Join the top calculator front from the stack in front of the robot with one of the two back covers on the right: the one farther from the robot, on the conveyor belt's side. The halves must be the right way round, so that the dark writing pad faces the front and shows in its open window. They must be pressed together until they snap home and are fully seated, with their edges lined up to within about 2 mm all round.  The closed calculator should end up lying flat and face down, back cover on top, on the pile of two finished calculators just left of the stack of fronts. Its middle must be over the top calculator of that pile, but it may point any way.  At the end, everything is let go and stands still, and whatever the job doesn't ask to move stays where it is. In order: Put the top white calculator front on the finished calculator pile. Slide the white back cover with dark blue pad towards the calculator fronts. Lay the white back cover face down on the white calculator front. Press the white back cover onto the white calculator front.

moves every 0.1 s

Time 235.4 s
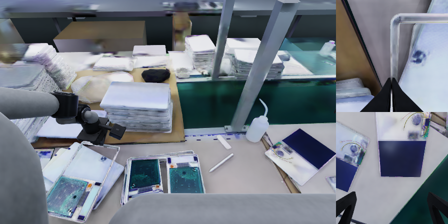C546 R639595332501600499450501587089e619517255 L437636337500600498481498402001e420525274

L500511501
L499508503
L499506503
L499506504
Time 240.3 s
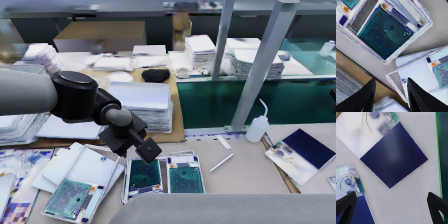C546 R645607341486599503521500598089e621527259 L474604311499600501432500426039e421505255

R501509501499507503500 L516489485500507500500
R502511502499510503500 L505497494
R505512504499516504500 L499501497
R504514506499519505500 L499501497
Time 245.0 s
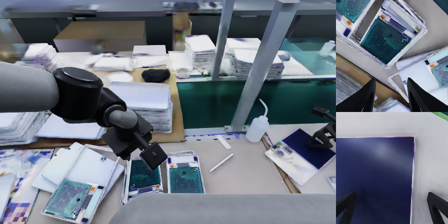C546 R652646349475595516586514549089e612559277 L477602308499600500430500429039e424501254

R499504498
R499504498
R499504498
R499503498
R500503498
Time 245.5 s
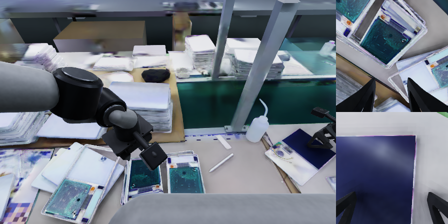C546 R651646348475595516586514550089e612559277 L477602308499600500430500429039e424501254

R499502499
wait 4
R499503501
R500504500
R501504500
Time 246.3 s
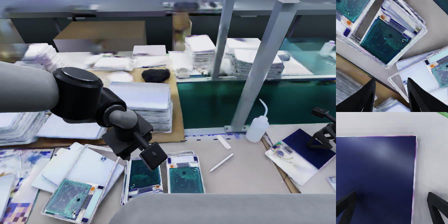C546 R651646349475595517586514550089e612560277 L477602308499600500430500429039e424501254

R500503499
R500504499
R501502499
R500502499
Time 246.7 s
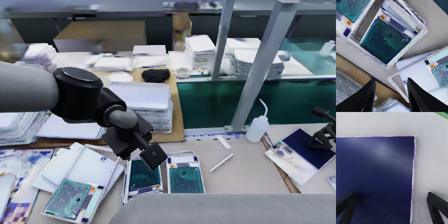C546 R652646349475595517586514550089e611560277 L477602308499600500430500429039e424501254

R500502499
R500502499
R500502499
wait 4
R500503500
R500505499
R500505499
R499504499
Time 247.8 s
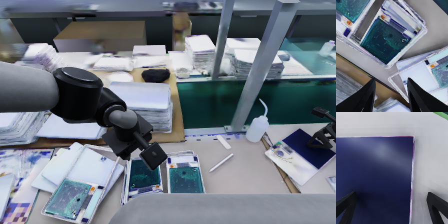C546 R652646349475595517586514550088e611560278 L477602308499600500430500429039e424501254

R499505499
R499505499
R499504499
R499505498
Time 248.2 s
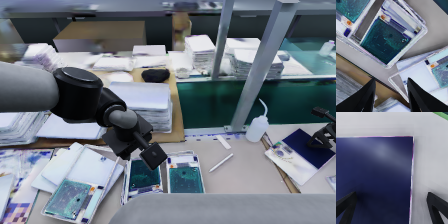C546 R652646349475595517586514550088e611560278 L477602308499600500430500429039e424501254

R499505498
R499504498
R500504498
R500505498
R499505498
R499505498
R499504498
R499502498
R498499497
R495498495
R493498494
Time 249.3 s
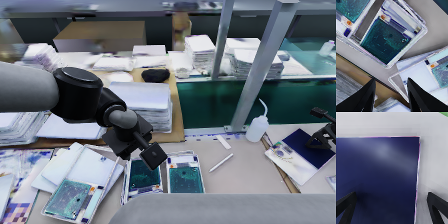C546 R650646349475595517585514550089e612559276 L477602308499600500430500429039e424501254

R492498493
R491498492
R491498492
R491498492
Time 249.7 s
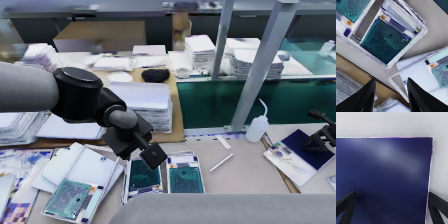C546 R645646346475595517585514550089e616556270 L477602308499600500430500429039e424501254

R489498492
R489498492
R489498492
R489498492499501501500
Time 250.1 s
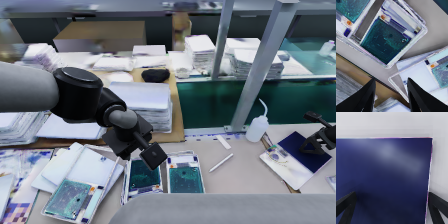C546 R640646343475595517586514550089e618552266 L477602308499600500430500429039e424501254

R487498491
R486498490
R484498490
R486498490
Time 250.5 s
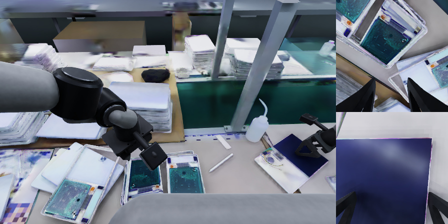C546 R634646339474595517586515549089e620548263 L477602308499600500430500429039e424501254

R485498490
R485498490
R483498489
R482498489
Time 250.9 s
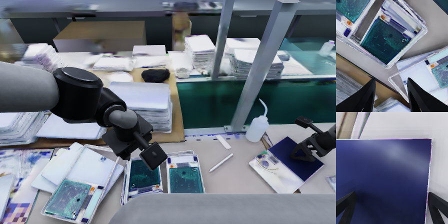C546 R627646336474595517586515549089e621544261 L477602308499600500430500429039e424501254

R482498488499500501500
R482498488
R481498488
R480498488
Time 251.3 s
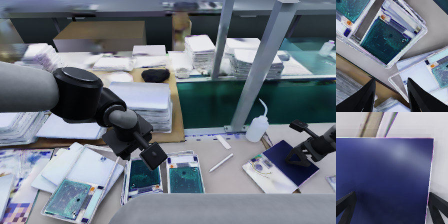C546 R620646331474595516586515549089e621540259 L477602308499600500430500429039e424501254

R479498488
R478497488499499502500
R477497489
R476497489
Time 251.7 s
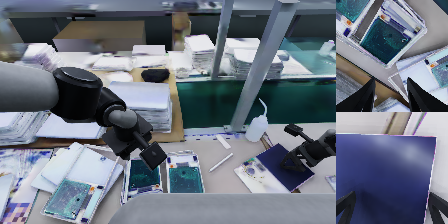C546 R613646326474595515586516549090e621537258 L477602308499600500430500429039e424501254

R474497489
R474497488
R475497489
R476497489
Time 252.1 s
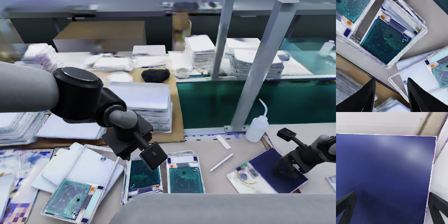C546 R604646321474595515586516549090e621534257 L477602308499600500430500429039e424501254

R475497489500500502500
R474497488
R474497488
R477497490500500502500
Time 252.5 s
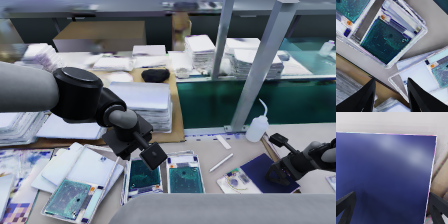C546 R595646315472595514585518549090e621533256 L477602308499600500430500429039e424501254

R483490495
R489484499
R497474501501499499500
R504466507501497498500
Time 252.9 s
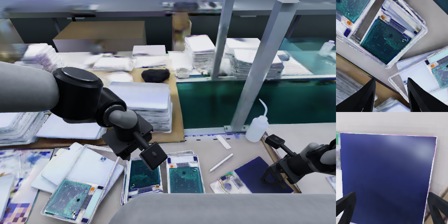C546 R588643311470594513585521549090e621530255 L477602308499600500430500429039e424501254

R507467510501490495500
R503473508501484493500
R500475508501482493500
R498475507500482493500
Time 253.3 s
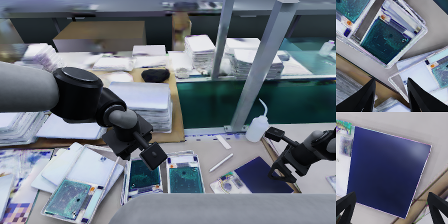C546 R590633313476597506574514566090e620523254 L477602308499600500430500429039e424501254

R501475508501482492500
R500475508501482492500
R501476506501482492500
R500476507501482492500
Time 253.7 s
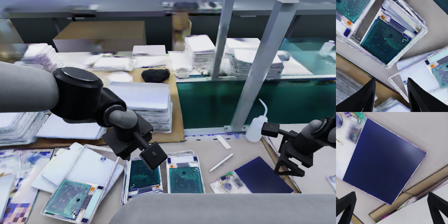C546 R590625315486599501555507583090e619520253 L477602308499600500430500429039e424501254

R501476506500482491500
R500476506500482492500
R500476505501482492500
R501477504501482491500
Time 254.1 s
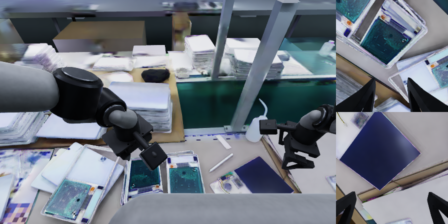C546 R590618316496600499535503594090e619517253 L477602308499600500430500429039e424501254

R500485503500489495500e497497493
R499492503500497499500
R499493507
R502493507
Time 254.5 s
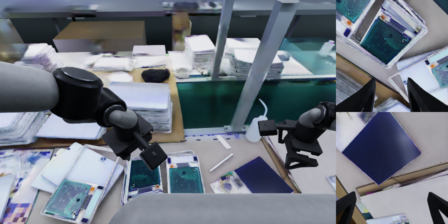C546 R589615316500600497527503596090e618516251 L477602308499600500430500429039e424501254

R503494504
R503495504
R501496503
R501499501
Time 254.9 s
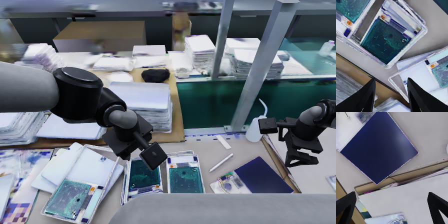C546 R589614317500600498526501596090e618516251 L477602308499600500430500429039e424501254

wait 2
B496500500
B491500500
B487501500
B483501500
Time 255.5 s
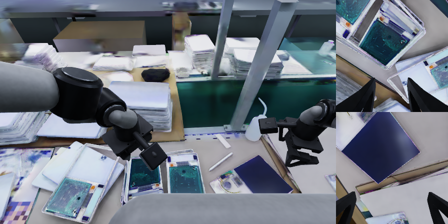C546 R590614317500600499526501596090e618516251 L477602308499600500430500429039e424501254

B482501500
B482502500
B482502500
B482502500
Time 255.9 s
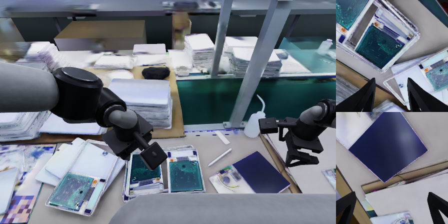C546 R590614317500600499526501596090e618516251 L477602308499600500430500429039e424501254

B482502500
B481502500
B481502500
B481502500
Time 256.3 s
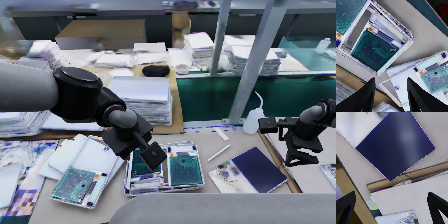C546 R590614317500600499526501596090e618516251 L477602308499600500430500429039e424501254

B482502500
B482502500
B482502500
B482502500
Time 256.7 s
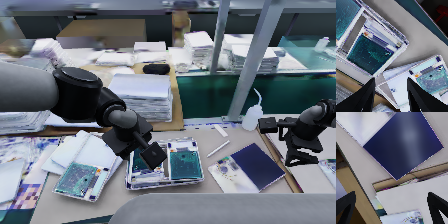C546 R590614317500600499526501596090e618516251 L477602308499600500430500429039e424501254

B482502500
B482502500
B482502499
B481502500
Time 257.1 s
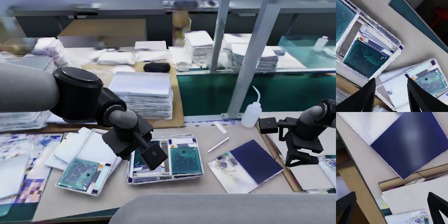C546 R590614317500600499526501596090e618516251 L477602308499600500430500429039e424501254

B481502500
B481502500
B482502500
B482502500
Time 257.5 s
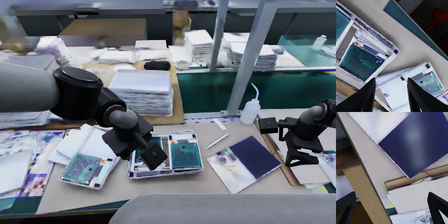C546 R590614317500600499526501596090e618516251 L477602308499600500430500429039e424501254

B482502500
B482502500
B482502500
B486502500
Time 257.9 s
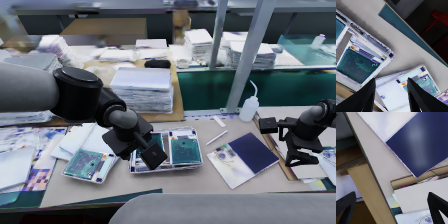C546 R590614317500600499526501596090e618516251 L477602308499600500430500429039e424501254

B491502500
hold
hold
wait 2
R497499510502493499500
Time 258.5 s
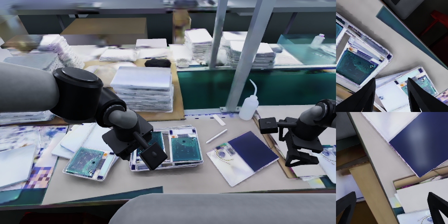C546 R590614318501600499524501597090e618516252 L477602308499600500430500429039e424501254

R493498520503485499500
R491499525503482499500
R490503521501483500500
R491503520501484500500
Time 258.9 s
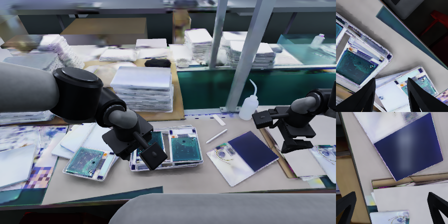C546 R587611328503600505499495600090e619520254 L477602308499600500430500429039e424501254

R491502522502483500500
R491503522502483500500
R491503522502483499500
R491502520502485500500e498511510
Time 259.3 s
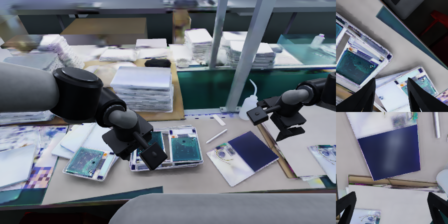C546 R584611337502600509474492596090e620525258 L477602308499600500430500429039e424501254

R491502517502487501500e496507510
R492496519503489500500
R495491518504494499500
R497499509502496500500
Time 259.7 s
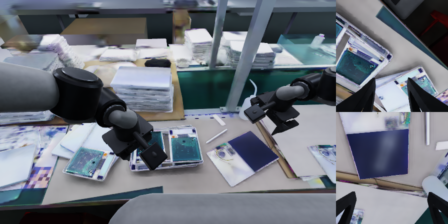C546 R582610343502599512462490592090e619528261 L477602308499600500430500429039e424501254

R497502507501495500500
R497503507501495500500
R497502506500496500500
R498501506500496500500
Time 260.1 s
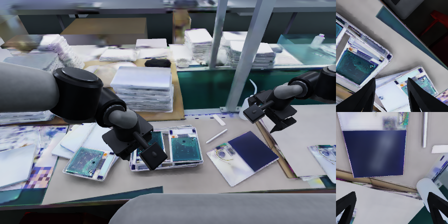C546 R581610345501599513455489589090e619529262 L477602308499600500430500429039e424501254

R497501506501496500500
R497502506501496500500
R498503505500497501500
R499502503
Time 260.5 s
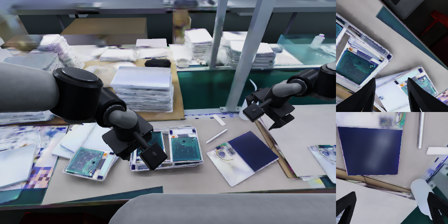C546 R580609347501599514451488586090e619530263 L477602308499600500430500429039e424501254

R500502501
R499502500
R499503500
R499503500
R499502500
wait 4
R500516501496501499500
R501531503491502497500
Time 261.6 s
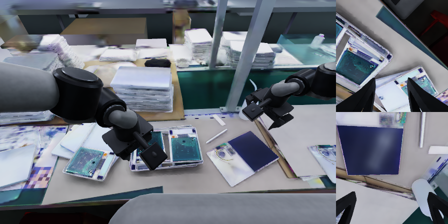C546 R581611348501599512451490587090e619532264 L477602308499600500430500429040e424501254

R499541503489502497500
R496527501494501500500
R496525502494501499500
R500531504492501497500
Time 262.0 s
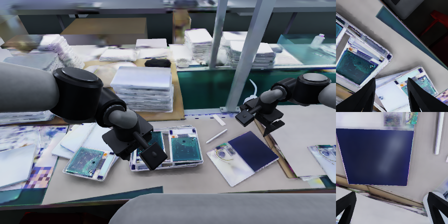C546 R582624350506600498454504589090e616545271 L477602308499600500430500429040e424501254

R498538505490502498500
R495526501493501500500
R497524502495500499500
R500524503495500498500
